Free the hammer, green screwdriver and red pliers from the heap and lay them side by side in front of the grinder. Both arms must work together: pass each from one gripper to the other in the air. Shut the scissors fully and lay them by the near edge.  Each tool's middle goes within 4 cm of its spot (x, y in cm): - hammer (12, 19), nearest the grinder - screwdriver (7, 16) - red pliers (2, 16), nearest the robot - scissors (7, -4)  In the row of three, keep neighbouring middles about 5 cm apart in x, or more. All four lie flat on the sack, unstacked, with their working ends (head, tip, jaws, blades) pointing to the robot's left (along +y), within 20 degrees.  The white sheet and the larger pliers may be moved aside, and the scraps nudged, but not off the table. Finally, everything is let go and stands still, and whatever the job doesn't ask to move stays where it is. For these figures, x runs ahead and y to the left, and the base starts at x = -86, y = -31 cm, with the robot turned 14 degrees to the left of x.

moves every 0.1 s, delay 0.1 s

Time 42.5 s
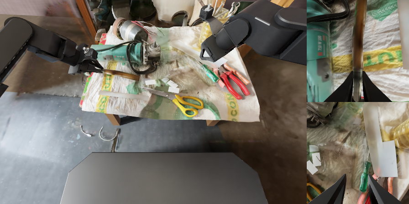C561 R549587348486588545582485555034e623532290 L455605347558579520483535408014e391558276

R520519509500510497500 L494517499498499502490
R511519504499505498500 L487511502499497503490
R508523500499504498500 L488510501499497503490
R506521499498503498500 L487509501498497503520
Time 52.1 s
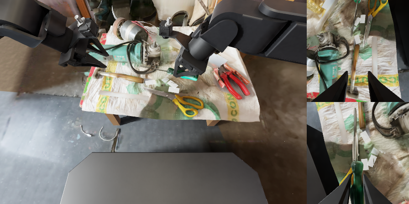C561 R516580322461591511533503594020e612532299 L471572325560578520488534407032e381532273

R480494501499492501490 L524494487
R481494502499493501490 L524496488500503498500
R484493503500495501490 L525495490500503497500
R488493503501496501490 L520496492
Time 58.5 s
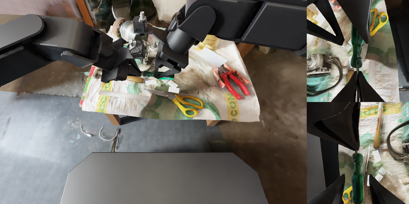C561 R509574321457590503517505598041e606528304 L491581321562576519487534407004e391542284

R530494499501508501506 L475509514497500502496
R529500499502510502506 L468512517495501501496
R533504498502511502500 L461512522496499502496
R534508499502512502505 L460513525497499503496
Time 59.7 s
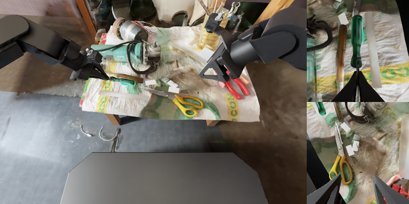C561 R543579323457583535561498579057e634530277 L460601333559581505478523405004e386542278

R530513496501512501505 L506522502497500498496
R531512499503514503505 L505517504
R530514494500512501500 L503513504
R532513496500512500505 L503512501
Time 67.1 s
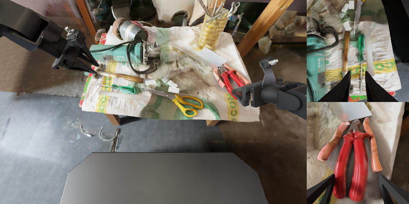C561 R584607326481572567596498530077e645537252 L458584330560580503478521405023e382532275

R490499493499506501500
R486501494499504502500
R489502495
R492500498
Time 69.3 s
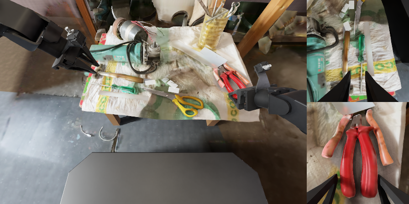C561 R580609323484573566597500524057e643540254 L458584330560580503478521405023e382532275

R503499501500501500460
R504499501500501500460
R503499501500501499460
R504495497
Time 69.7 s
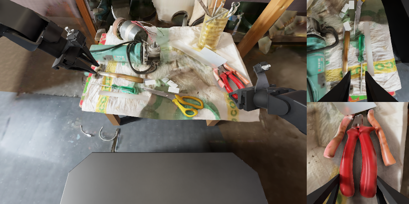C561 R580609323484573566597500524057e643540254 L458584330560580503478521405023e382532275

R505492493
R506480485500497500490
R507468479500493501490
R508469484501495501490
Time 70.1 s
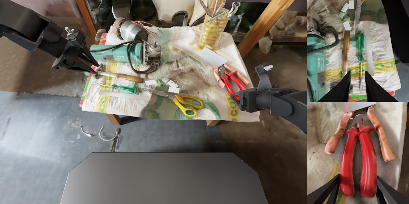C561 R582607318482576563596500527057e645537252 L457584330560580503478521405023e382532275

R502463492502493501490
R495456494502488502490
R499447499505489502490
R493448504506488502490
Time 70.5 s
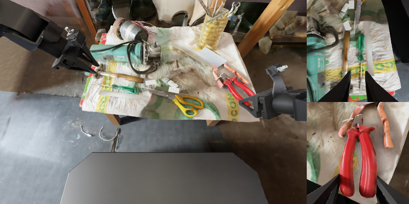C561 R582598312473578556592504539057e648528245 L458584330560580503478521405023e382532275

R480453502504484503490
R482462504504488503490
R480469509505490502490
R472475508503488501490
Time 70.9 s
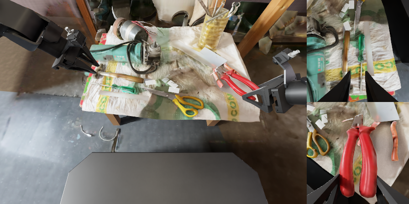C561 R576590310462579548584507554057e648524243 L458584330560580503478521405023e382531275

R466475510505488503490
R459476513505487505490 Le500494501
R460480511503487503490 Le500493501
R458480513504487504490e490523527
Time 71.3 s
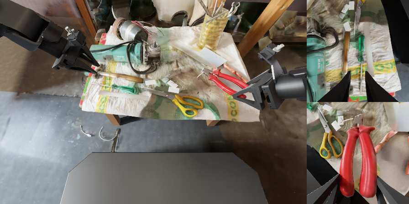C561 R563588311453579539574511567057e646529250 L458583330561580503478520405023e382531276

R457479513504486504490e488523528 L502498499499499500507
R459481512504487505490 L507495497498499500507
R461486509502487504490 L511491496498500499505
R461484510502487503490 L516486495497499499518
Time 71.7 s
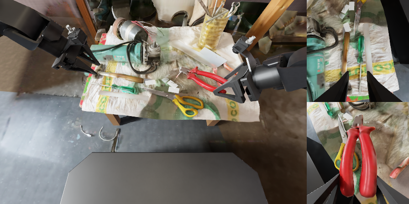C561 R547586313444578528559515579057e641537262 L459582329560580503479519404030e382529276

R460482511503487503490 L523482493495499498517
R459483510503487504490 L525482492496500499510
R460485508502487504490 L527482492496500499518
R460486509501487503490 L531482490496501499517
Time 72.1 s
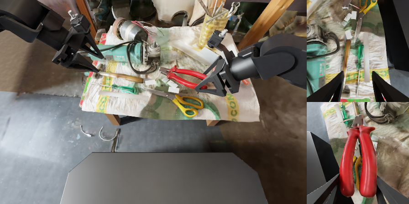C561 R532584316437576517544517588057e633543274 L465575327561580501485512402053e383524278

R460485509501487503490 L532482490496501499510
R462485509502488503490e472510529 L531487491496501499512
R468485508502490503490e476508523 L529493492497502499511
R472485508502493504490 L526496493498502499507
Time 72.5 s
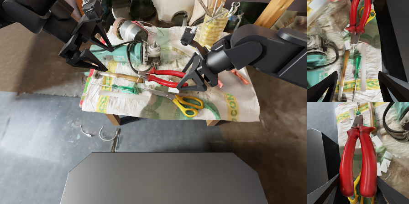C561 R518584317435576503528520594057e623547285 L474570325561579498487508401073e386522282

R479484508502494504490 L522496494
R483483508503495503490 L518496494498502499500
R488484507503497502490 L515497495
R489485504503497502490 L514499497
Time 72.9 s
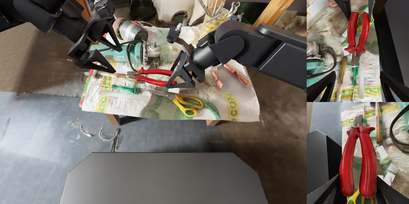C561 R513583319433575499523522595057e617549290 L479569323561579496487506401074e388521284

R489486503503496502490 L513500498
R488485503503496503490 L514500497
R488485504502496503490 L513501497
R489486503502496502490 L513501497
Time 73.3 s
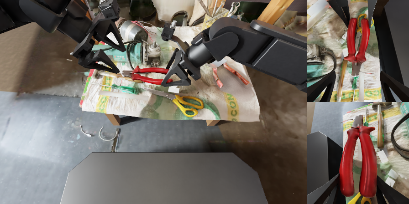C561 R510582319433574496519522596057e615549293 L482569323562579497487506401074e389522286

R489486504503497502490 L513502497
R492486503503498502490 L511502496e505505506
R495487502503498502490 L509501496
R496487502503499502490 L508501497
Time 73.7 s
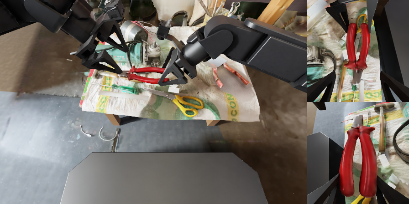C561 R508582320433574495517522596057e613549294 L483569323561579497487506401074e390522287

R496487502503499502490 L508501498
R496487501503498502490 L508501498
R496487501503498502490 L508501498
R497489501502499502490 L505501498
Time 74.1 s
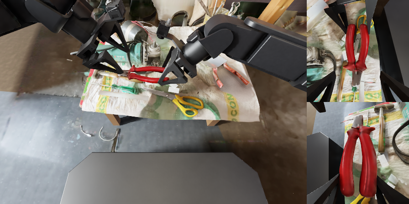C561 R507581320432573495516521596057e613549294 L484569323561579496486506401074e390523287

R498494499 L502501499
R499497499
R499497499
R499497499
R499497499
R500497500
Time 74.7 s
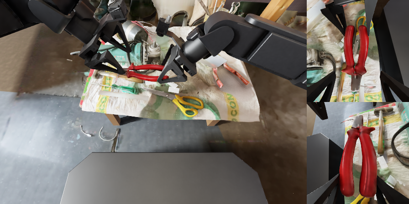C561 R507580320432573495516521596057e613548295 L485569322561579496485506401074e391523288

hold
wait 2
L506507500502500498500
L513514501505501496500
L515518498505502497500
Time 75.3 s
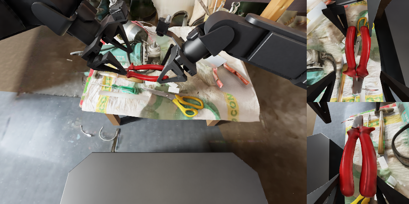C561 R507580320432573495516521597057e613548295 L487573323563577498486509401074e391525288

L515511498503502498500
L511507500
L508506501503501499500
L505505501
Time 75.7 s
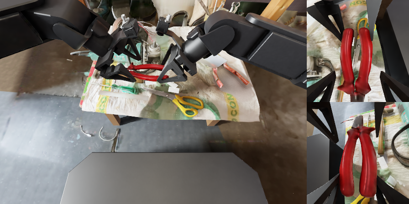C561 R507579320432573495516521597057e613548295 L492577322565576499484512402074e393530290

L504504501
L506503501
L506504501
L504504501
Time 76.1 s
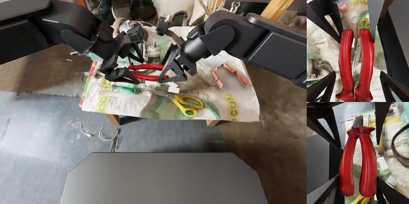C561 R507579320432573495516521597057e613548295 L494579322565576499484512402074e395531291

L503503502
L501501502501500501460
L500500502501499501460
L499499502501500500460
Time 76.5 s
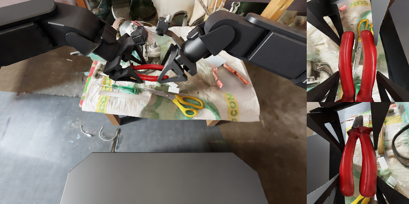C561 R507579320432573495515521597057e613548295 L495580322566575499485512402057e395532292

L499500501501500500460
L499500501501500501460
L498500501501500501460
hold
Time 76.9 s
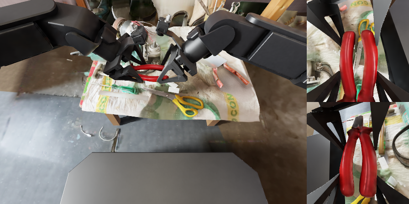C561 R507579320432573495515521597056e613548295 L495580322566575500485513402057e395532292

hold
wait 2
R500500500500500500522
R500500500500500500522
R500500500500500500520
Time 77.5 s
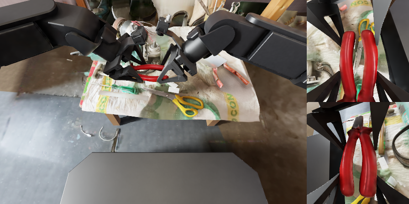C561 R507579320431572495515520597073e613548295 L494581323564577500484513402057e395532292

R501503499 L501498500
R501503498 L501498500
R500503498
R500503498
R507499498
R513494498
R524486499 L493501498
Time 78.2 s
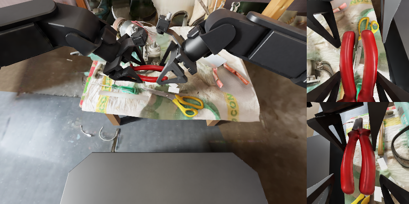C561 R507578319431572494514522597076e615547293 L495581322565576500484513402057e395532291

R534479501 L485503496499500500490
R530479503502502500500 L483505497
R528481498 L473508496499498502490
R528481492 L468510492498499502490
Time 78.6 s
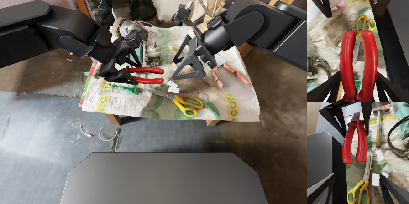C561 R518572319431572494515522596076e622542288 L490582320565576497483511402057e392532288

R532479493 L462512491498498503490
R532478493 L462514492499498503490
R531478490 L464515491498499502490
R531480489 L465516491498499502490
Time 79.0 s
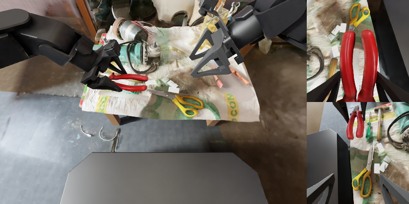C561 R529565315431572494515523596076e630537281 L477586316564577495483508402057e385532280

R526484493e517492478 L467522497499498503490
R520487495e512495483 L470527500499498503490
R512490495 L474526503498497502490
R509497495 L480529506499496502490e497515492
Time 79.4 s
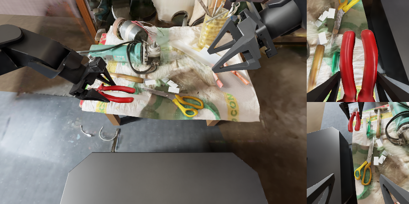C561 R537559313431572495515520597076e635534275 L468595313563577492481505402057e382534275

R505498497 L484534508500497502490e500520495
R502499498 L490529505
R502499498 L496522506
R503499498 L501518507
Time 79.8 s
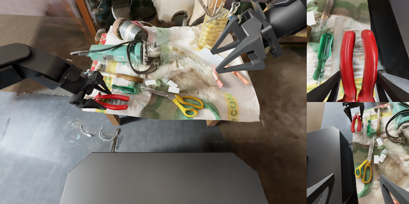C561 R537559313431572496515520597076e636534274 L463606313561579493483505402057e382539273

R503499499 L501514505
L499511503
L499505505501499500514
L500503505501499501514
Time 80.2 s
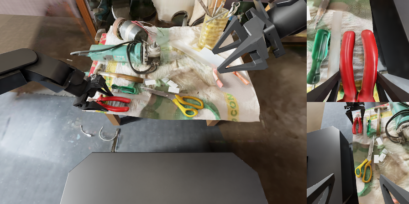C561 R538559312431572496515520597076e636533273 L463609313562578493483505402057e382541273

L500503504500499501513
L501502503
L501502503
L501502503
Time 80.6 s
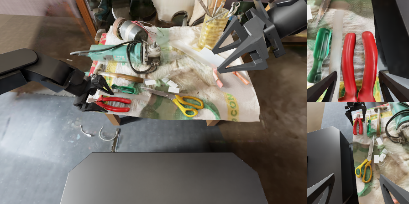C561 R538559312431572496515520597076e636533273 L463609314562578494484505401069e383541273

L500502502
L499501501
hold
L496495501
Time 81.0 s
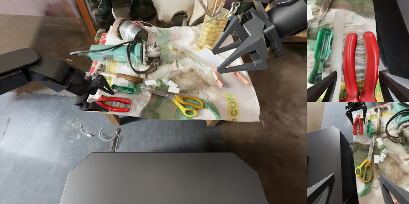C561 R538559312431572496515520597076e636533273 L463610314562578494484505401069e383541273

L492489501
L485477502
L478467505
L477473505503498501500
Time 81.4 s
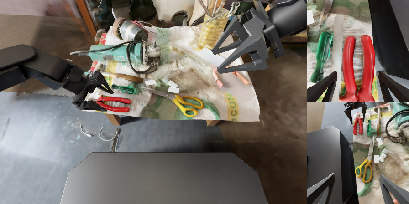C561 R538559312431572496515520597076e636533273 L461603314562578492483503402069e382538273

L481473502
L483469498
L482467500
L483471498
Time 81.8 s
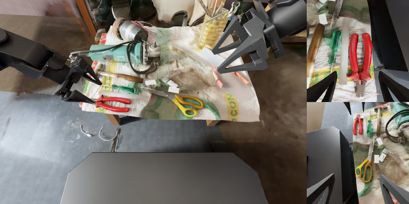C561 R538559312431572496515520597076e636533273 L455593316563578494485504401069e379532269

L487475496
L488477497
L489481496
L490485496
